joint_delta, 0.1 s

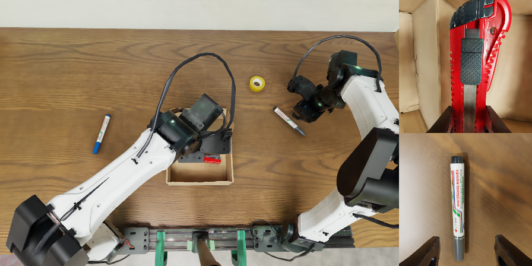R joints -14 110 84 -56 -8 -58, 380 -322 83, 15 11 -98, 69 -73 2, 44. L joints -44 91 72 -53 3 49, 251 11 138, 19 -22 -96, -98 1 -20, 25. Camera 60 29 788, 33 -4 -94, -1 -100 3

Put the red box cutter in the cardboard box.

R497523446550501497499 L475500392602456477475
